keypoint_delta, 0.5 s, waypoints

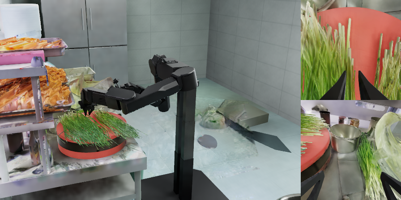R -301 726 2066, -91 30 -28, -33 -15 93, 99. L -397 748 1797, -16 94 29, 87 -1 49, 21. Base. Camera 909, 0 34 94, 100 0 0

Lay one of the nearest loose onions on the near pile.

R500500500 L499500500484500489516500507 B500500500
